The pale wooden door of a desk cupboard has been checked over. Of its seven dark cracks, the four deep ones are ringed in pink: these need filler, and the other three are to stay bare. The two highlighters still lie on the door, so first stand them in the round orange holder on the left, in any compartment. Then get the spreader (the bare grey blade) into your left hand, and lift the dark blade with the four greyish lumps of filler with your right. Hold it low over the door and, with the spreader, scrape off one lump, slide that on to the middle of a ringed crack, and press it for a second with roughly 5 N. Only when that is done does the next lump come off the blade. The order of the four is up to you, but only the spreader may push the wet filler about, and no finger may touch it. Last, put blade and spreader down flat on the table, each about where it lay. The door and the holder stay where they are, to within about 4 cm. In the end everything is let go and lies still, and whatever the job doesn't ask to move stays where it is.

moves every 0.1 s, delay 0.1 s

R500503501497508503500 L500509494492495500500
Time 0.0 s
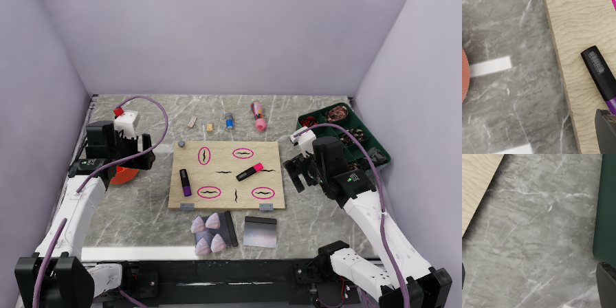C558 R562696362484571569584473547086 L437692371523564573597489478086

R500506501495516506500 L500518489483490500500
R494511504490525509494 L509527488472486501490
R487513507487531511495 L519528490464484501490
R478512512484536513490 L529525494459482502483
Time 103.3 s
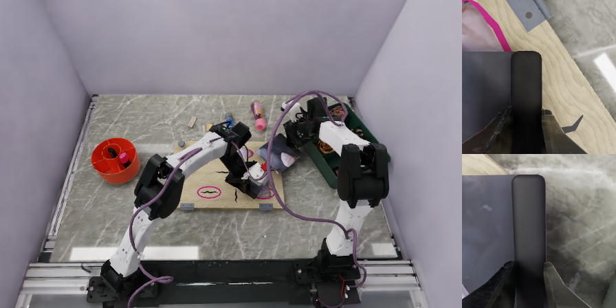C558 R560727408459579545576503565020 L521726356557570458444495417019

R501497501 L502499499
R500497501
R500497501
R500497501
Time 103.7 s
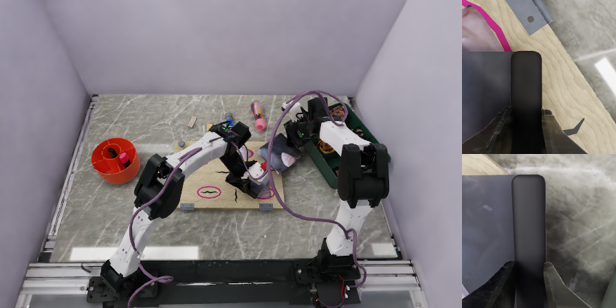C558 R560726408459579545576503564020 L522726356558569457444496417019

R500497501
R500497501
R500497501
R500497501
R500498501
R500498501
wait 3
L503500499
L506501499499500499490
L515503498498500497490
L523505497496500495490
L531508495495500493490
L537507495494500492490
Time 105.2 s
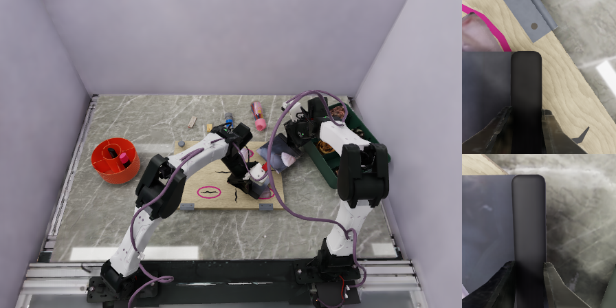C558 R560726408459579546576503564020 L523727356559568457444496417019

L533503498496499492490
L528499502497498492490
L518499503498498494490
L512502504498498496490
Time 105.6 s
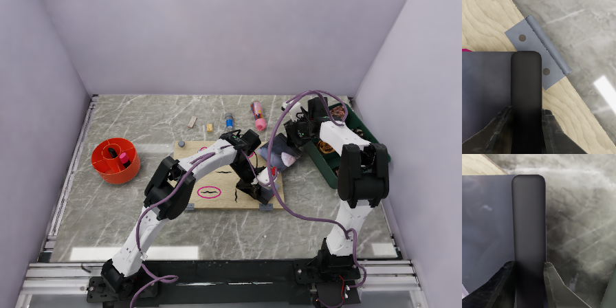C558 R560726408459579546576503564020 L531731353561563453443495418019

L504511500497498500490
L498519497495498504490
L495522494494498506490
L491527493493498508490
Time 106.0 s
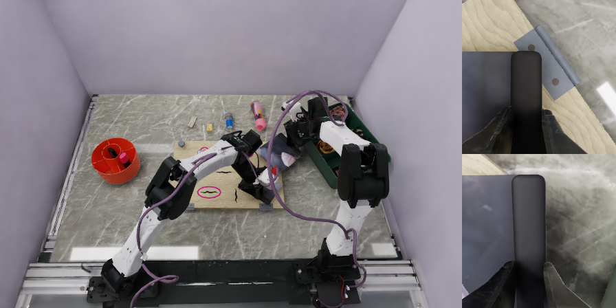C558 R560726408459579546576503564020 L533732354563562453443495418019

L491526493493498508490
L491525493493498508490
L492524494494498508490
L493522494494498507490
L493521494494498507490
L494520495494499506490
L494519495494499506490
L495517495495499505490
L496516496495499505490
L496515496496499505490
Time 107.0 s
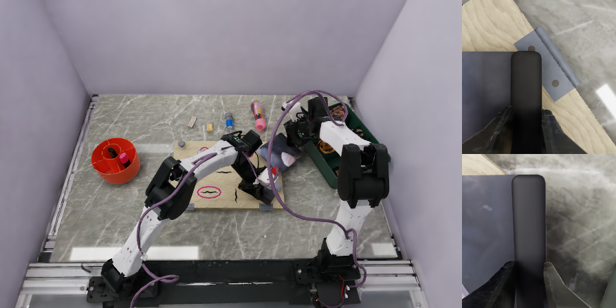C558 R560726409459579546576503564020 L533732353563561453444495418019

L496515496496499505490
L496515496496499505490
L496515497496499505490
L495515497496499505490
L495515497496499505490
L495514497496499505490
L495514498497498505490
L494514498497498506490
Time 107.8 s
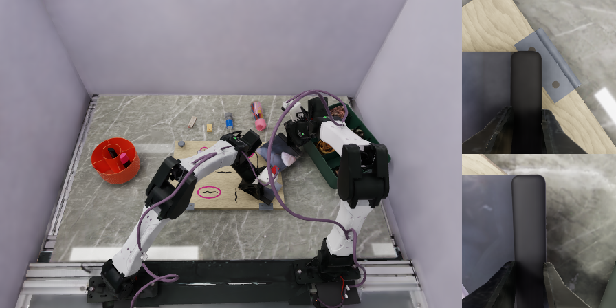C558 R560726409459579546576503564020 L533732353564560452444495418020

L494514498497498506490
L496507500498499503490
L498499502498499501490
L501485504499499498490
L504471506499499495490
L502458505499499493490
L501446505500498492490
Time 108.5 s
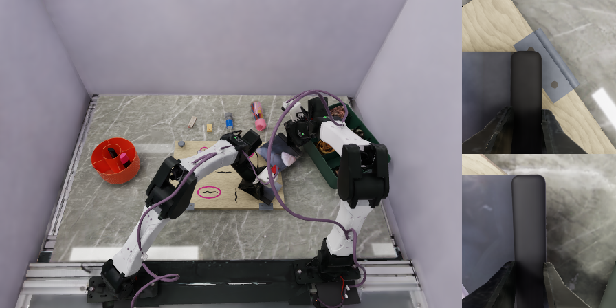C558 R560726409459579546576503564020 L533732353564560452444493418020

R498500500500502500490 L491443504500496493490
R496499499 L481439503502494495490
R485498496499503500490 L468436502505491497490
R475497492499503499490 L457439500506489499490
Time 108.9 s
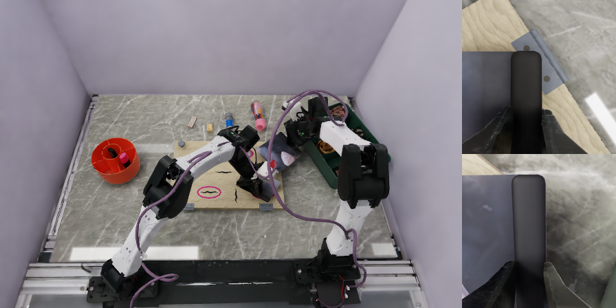C558 R560726409459578546577503564020 L532727354565559451446491417020

R458496486 L450447500507488502490
R443496480498500499490 L449456503509487504490
R437498476 L448463504510487506490
R438502474496501499490 L448467503510487507490
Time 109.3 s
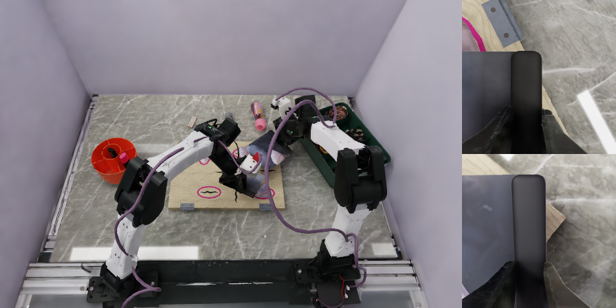C558 R550722408458577548577502563020 L518714351568561459455490411019

R441505475496502499490 L448468505511487506490
R442506476497502499490 L448470506511487505490
R441506479499502499490 L446478507511487504490
R440507481 L445485507511487504490
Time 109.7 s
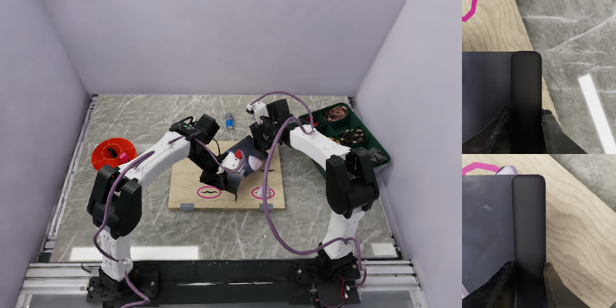C558 R527720399456578545575504566020 L501707351568568472468492406020

R439510483500502498490 L444494508510487504490
R438516485499502498490 L445498510511488504490
R439525485498502497490 L447500514513488503490
R440532484496502496490 L447501515514489503490
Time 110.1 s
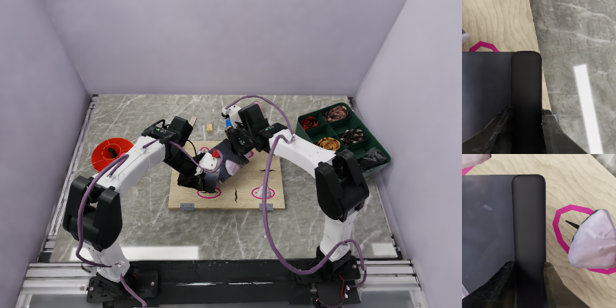C558 R506716393452575545572505569020 L483709351567572482483491402020

R446534484496502496490 L453502516515491502490
R450531486498501497490 L458502517516492502490
R461531488498502496490 L468507515514495502490
R468532490499502496490 L474510513513497502490
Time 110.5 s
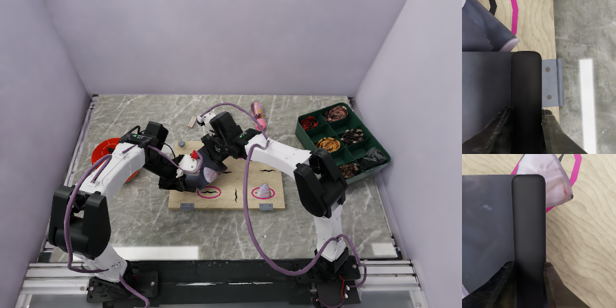C558 R488721388451576543571506570020 L469714353566575493496494400020

R475532493499502496490 L481511512511498502490
R480532494499501496490 L484511511510499502490
R486529496499501495490 L488506511510500502490
R489526497499501496490 L490503510509500501490
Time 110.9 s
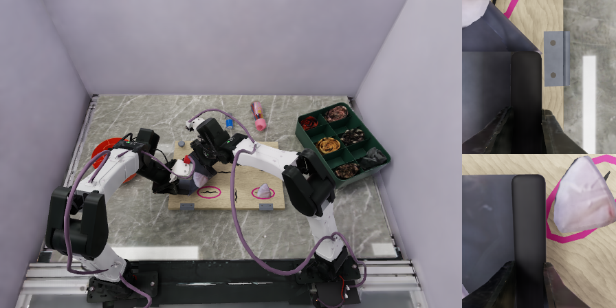C558 R480724385451576542570507571020 L464720353565576496499496400020

R493523498500501496490 L493499509508500501490
R496521497499501496490 L494497508508501501490
R497520498500501496490 L495495508507501501490
R496520498500501496490 L495495508507501501490
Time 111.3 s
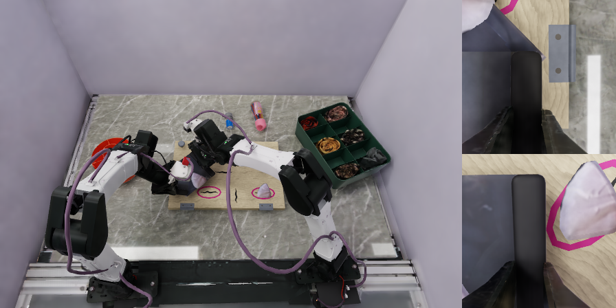C558 R479725385451577542571507570020 L463721353565576498500497400019

R496520497500501496490 L495495507507500501490
R497520497499500496490 L495495507506500501490
R498519497499500496490 L496495506506500501490
R500514499499500497490 L498494505505501501490
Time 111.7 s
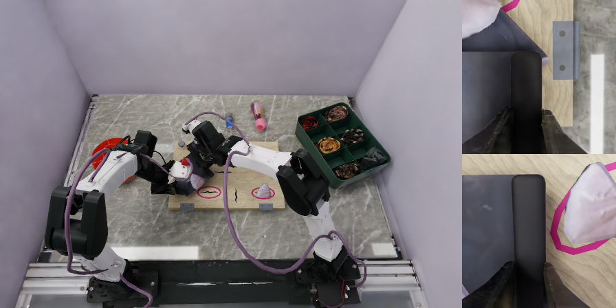C558 R477728385452577542571506570020 L462722354565576499500499400019

R501506501 L499494504504501500490
L500495502
R500497501 L500497501
R500497501 L500498501
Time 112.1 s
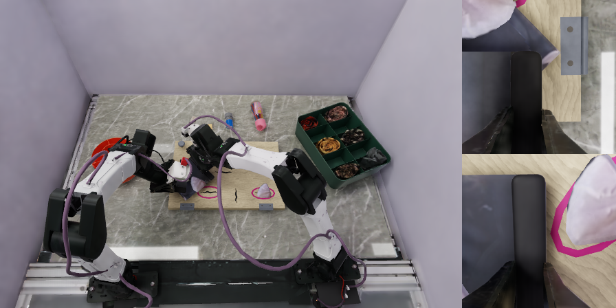C558 R478731384454579542571504570020 L461721355565576501499503400019

R500498500
R500498500
R500498500
hold
R500498500
R500498500
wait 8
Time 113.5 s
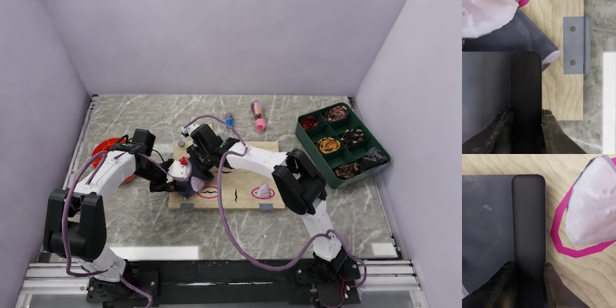C558 R478731385454579542571504570020 L461720355565576502499503400019

hold
L501503499499500500490
L501506499498500501490
L501507499497500501490
L501510498496500501490
L501513498495500501490
L500513498495500501490
L500514498495499501490
L501514497495500501490
L501512498495500501490
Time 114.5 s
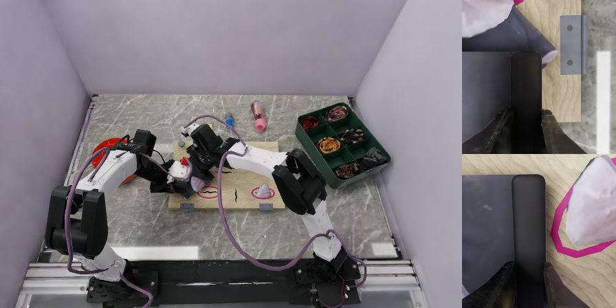C558 R478731385454579542571504570020 L461722355564577500499501400019

L500513498495500501490
L500513497495500501490
L500512497495500501490
L500513497495500501490
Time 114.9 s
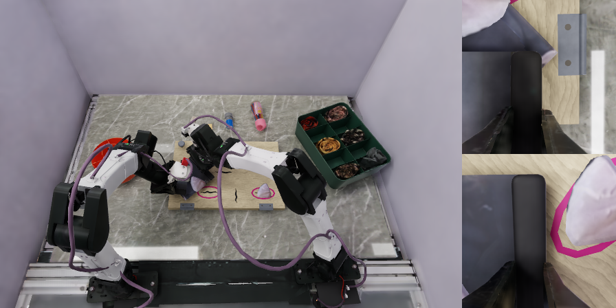C558 R478731385454579542571504570020 L461724355564577498499498400019

L500513497495500501490
L500513497495500501490
L500513497495500501490
L500513497495500501490
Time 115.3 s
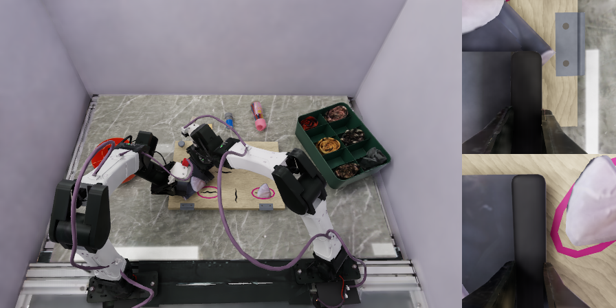C558 R478731385454579542571504570020 L461725354564577496499496400019

L500514496495500501490
L500514496495499501490
L500500500500500500490
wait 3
L501502498
L502502497499501501490
L506503494499503502490
L510504491498504502490
L514505488498506503490
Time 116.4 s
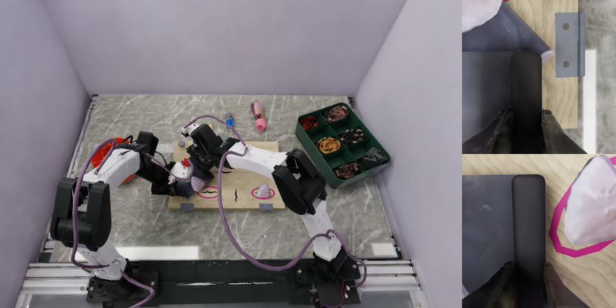C558 R478731385455579542572504570020 L461726354564577495498495400019

L516505487498508503490
L517505486498508504490
L516505486499508504490
L517505485499508504490
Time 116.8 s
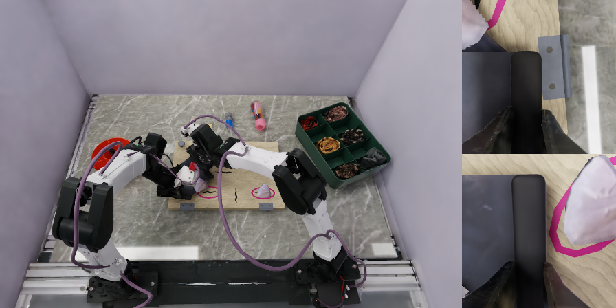C558 R478731385455579542572504570020 L467726351563577490491494401019

L517505485499509503490
L515504486499508502490
L513503487499507502490
L509503490500505502490
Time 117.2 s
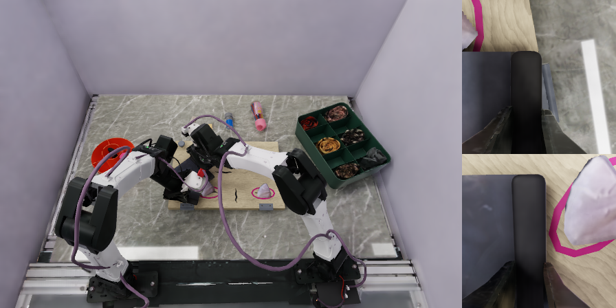C558 R478731385455579542571504570020 L471727348561578485483494402019

L507503493500504501490
L505501494500503501490
L504500495
R500500500 L504492495500503499490
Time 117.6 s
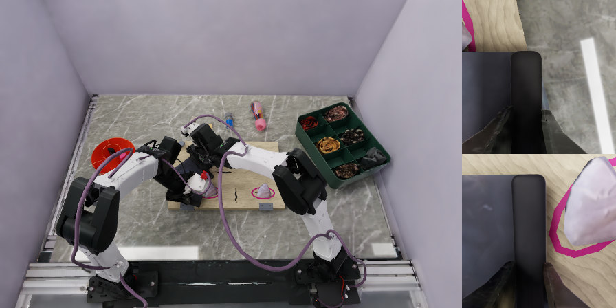C558 R478730385454578542571504570020 L474727346560578483479494402019

R500499500 L503483494499503498490
R499495502 L502472495499502497490
R499491504 L502464494499502495490
R506488510 L502466492499502495490
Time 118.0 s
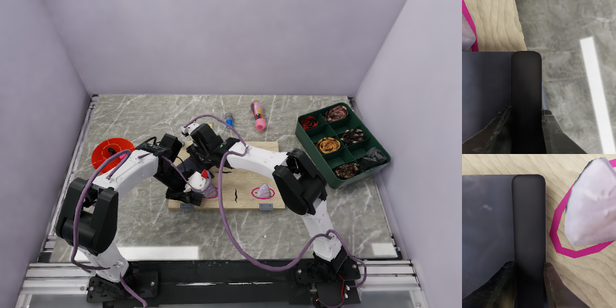C558 R478730385454578542571504570020 L474724347560578482478494403019

R515488514 L501472491498502496490
R533493520498500497490 L501482491497501497490
R549496528499500496490 L502488493496501498490
R562499533499500495490 L502496497497500497490
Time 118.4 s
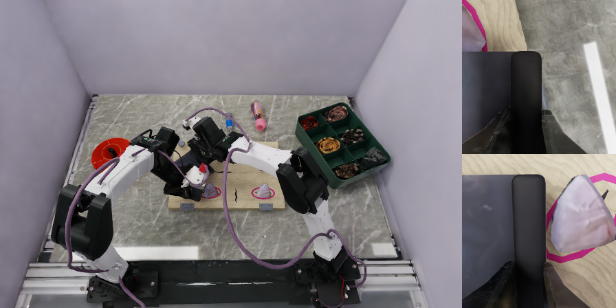C558 R480725390452576543572505570020 L474714346562576482477496403019

R570504532499499495490 L503501502498500495490
R573513527498497493490 L504510505498500494490
R573521523496496492490 L505516508498500494490
R563523519496495493490 L506523510498500494490
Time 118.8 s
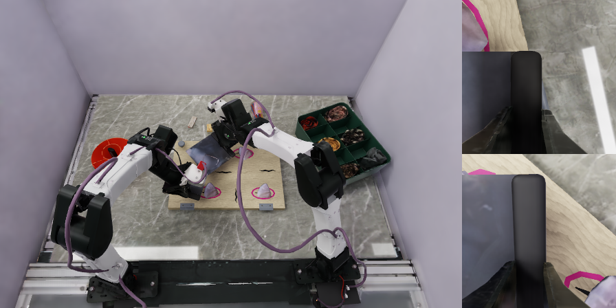C558 R500720404454575548574503567020 L474713347564575482478496403019

R555524513496495494490 L506528511498500494490
R536524502495494495490 L506531509498500494490
R521524494495494495490 L505535506498501494490
R509521489494495496490 L505532502498501495490
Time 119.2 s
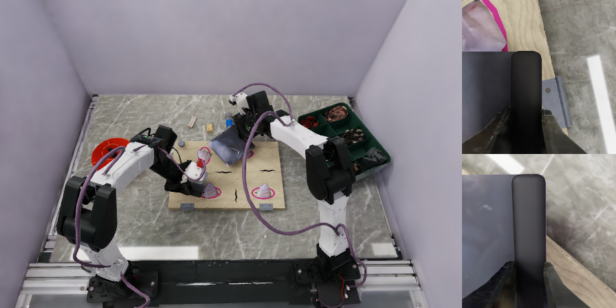C558 R515721413456575549575500566020 L475718351566573483479497402019

R504521486494495497490 L504527500498501495490
R504521486494497497490 L504519498498501496490
R504521486494497497490 L504513497498501496490
R505521487494498497490 L504512495497501497490
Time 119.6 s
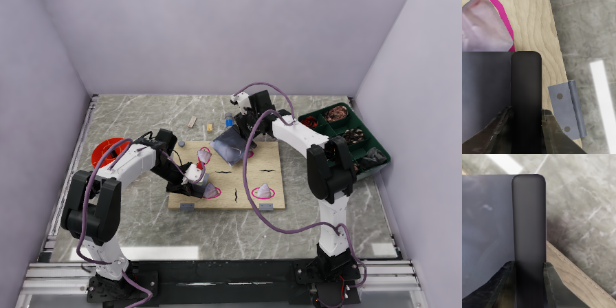C558 R517721413455575549573499568020 L475723353568571483478497402019

R505520488494498497490 L503512494497501498490
R504517490495498497490 L502512493497500498490
R503512493496499498490 L502512493496500498490
R502509495497499498490 L502511493496500499490
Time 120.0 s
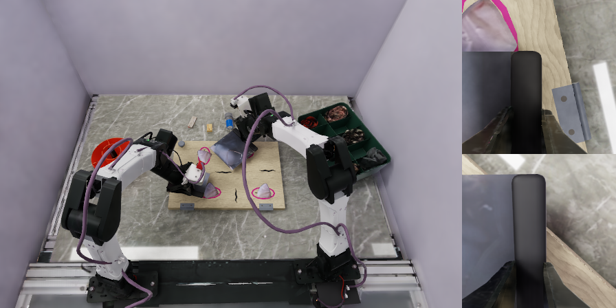C558 R517724411456577546572500569020 L475724353569571484478499402019

R502508497 L502506496
R501507498 L501502498
R501506499
R500505499
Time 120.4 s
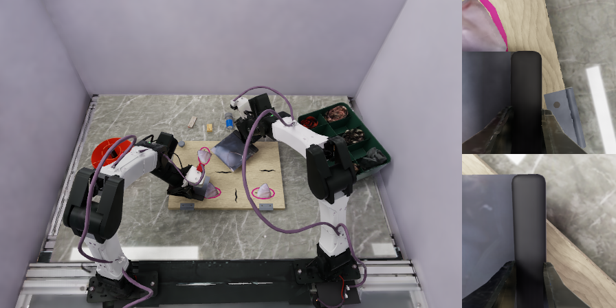C558 R518725410456578544571500570020 L476727352570569481478496403019

R500505500
R500505500
R500504500
R500505500
R500504500
R500504500
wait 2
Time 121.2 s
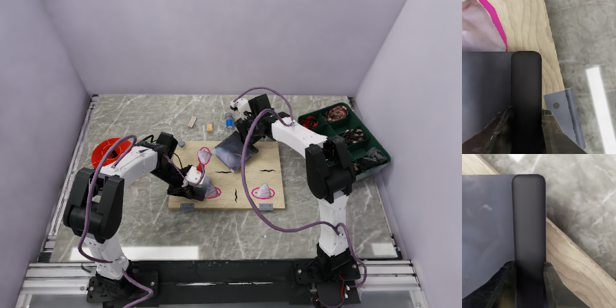C558 R518726410457579543571501570020 L476727352570569481478496403019

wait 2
L504500500500500499490
L508501501
L518503503499500496490
L527505506499500494490
L534507507498500492490
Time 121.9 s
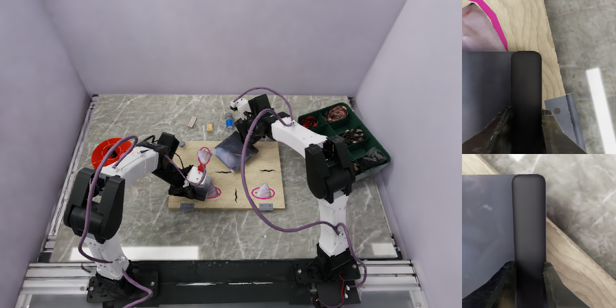C558 R518726410457579543571501570020 L478727352570568481478496403019

L537510509498499492490
L531510510499498493490
L525509510500498494490
L515510509500498496490
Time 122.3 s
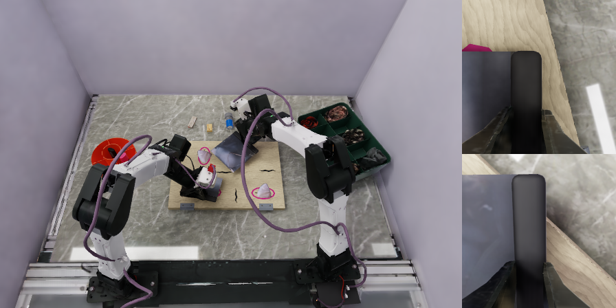C558 R518726410457579543571501570020 L487729352574564479477496403019

L509513506499498497490
L501518500496498500490
L497521495494498503490
L495520493493498504490
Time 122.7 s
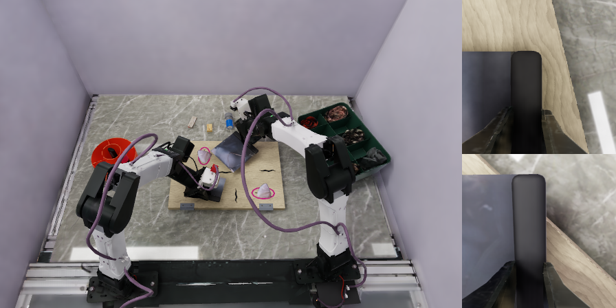C558 R518726410457579543571501570020 L489732353575563480478496403019

L493523490492498506490
L493522491493499506490
L493522491493499506490
L493521492493499506490
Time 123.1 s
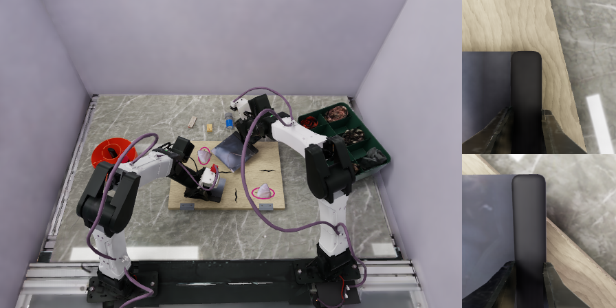C558 R518726410457579543571501570020 L490732353576562480478495403019

L493519493494499505490
L494518493494499505490
L495517494495499505490
L496516494495499504490
L496515496495499504490
L496513497496499503490
L497512497496499503490
L497512497496499503490
L498512497496499503490
L497512497496499503490
L497512497496499503490
L497512497496499503490
L497512497496499503490
L497512497496499503490
L497512497497499503490
L496512497497499504490
L496512497497499504490
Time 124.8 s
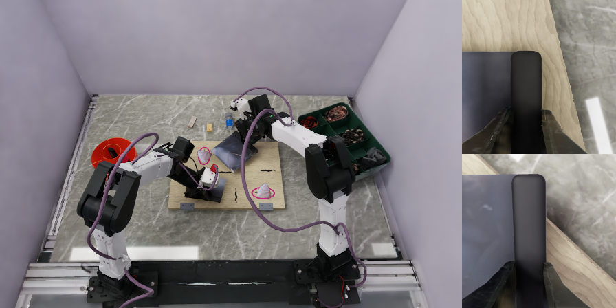C558 R518726410457579543571501570020 L490732353577561479478494403019

L496509499498499503490
L497505501498499501490
L499495503499499499490
L501484504500500497490
L500471505500498495490
L499458506501496494490
R500498500 L491451512502487494490
R500497499 L485445517505479495490
R499494490500502500490 L473451520506466497490
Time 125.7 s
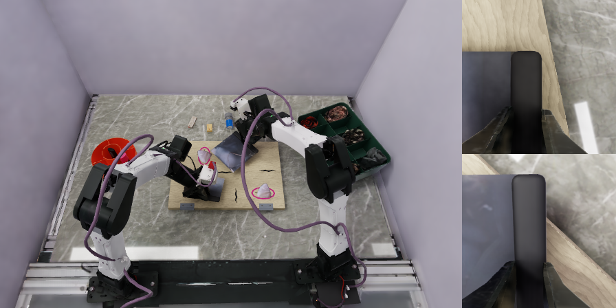C558 R518726410457579543571501570020 L489729352577560479481490402019

R497492481500504500490 L463464521505456499490
R494487461500508500490 L455476525504448502490
R488476448502511501490 L451479533505443503490
R484466439505515502490 L449478535506443504490
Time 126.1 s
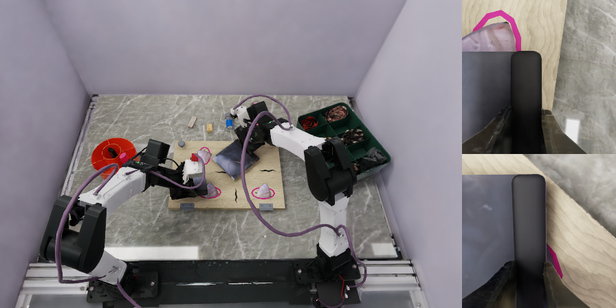C558 R519731401461583541574501568020 L477719352579561511522490403019

R484464437507518503490 L448477534508443504490
R488472437506523503490 L452476530509450503490
R493481436504526502490 L457476527509456502490
R496489436503529502490 L467478524509467502490
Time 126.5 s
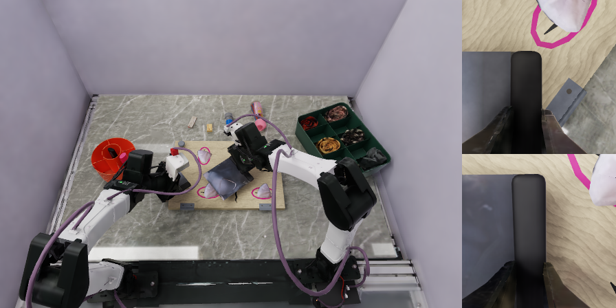C558 R513724378466582547580499560020 L464717355561565545564492424019

R499494434503531501490 L474480522510475501490
R501499432502530501490 L482482519510483501490
R503503431502529500490 L487483518510488501490
R500506435502525501490 L490482518510492501490
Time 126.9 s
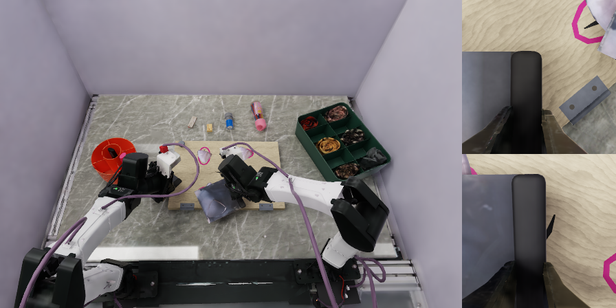C558 R508724355475581554590499543020 L459716356550566556579493439020

R497507440503521501490 L492481518510494501490
R498511454503516501490 L493481517511495501490
R499517467504513500490 L493481517511495501490
R508527485503511497490 L495482516510496500490
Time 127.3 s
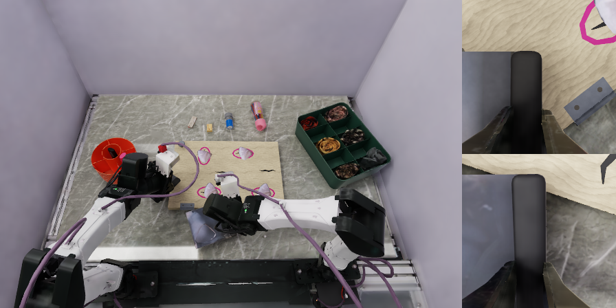C558 R503726335478580556594502533020 L458716357547566558581495441020

R513534495503509494490 L497485512508497500490
R514530501503507494490 L499491508505499500490
R510521504503505496490 L500495504
R505512504504503498490 L501496502
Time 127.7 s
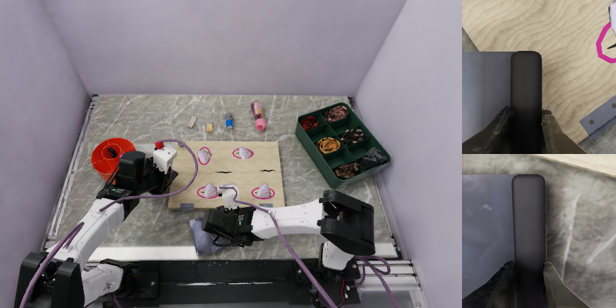C558 R505736331485581557596499527020 L457712360545562565582499443020

R504507504504502498490 L501498501
R505505504504502498490 L501498501
R505503504504502497490 L501498500
R506503503503502496490 L501498501
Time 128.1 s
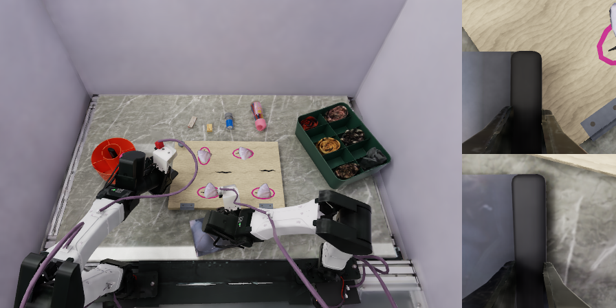C558 R505738331484581557596500527020 L457712360545561565582499443020

R506502503503502496490 L500498501
R506502503503502496490 L501498500
R506501503503502497490
R505500502502501497490
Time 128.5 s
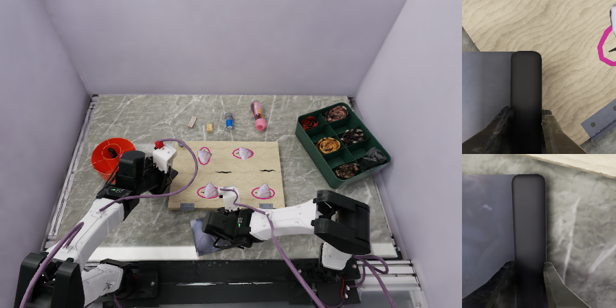C558 R505738331485580558597499526020 L457712361545561565583499444020

R505500502502501497490
R505500502501501497490
R504500502
R504500502
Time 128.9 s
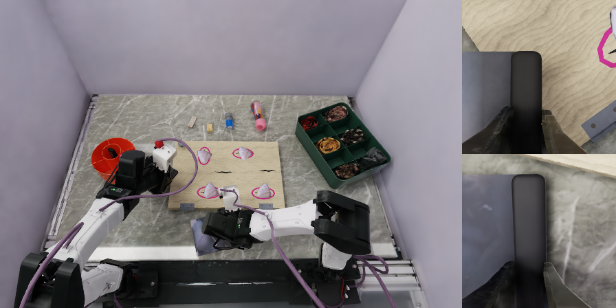C558 R505738331486580559597499525020 L457712361545561565583500444020

R503500502
R503500502
R503500502
R503500502
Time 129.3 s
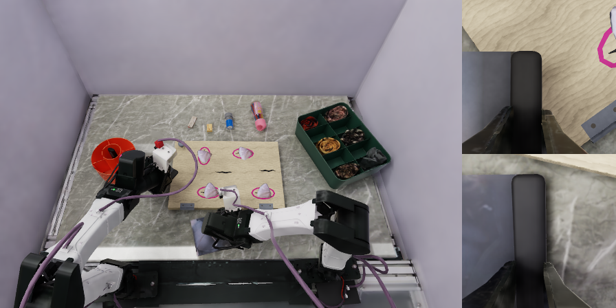C558 R506738331487580559597498525020 L457712361545561565583500444020

R503500502
R502500501
hold
hold
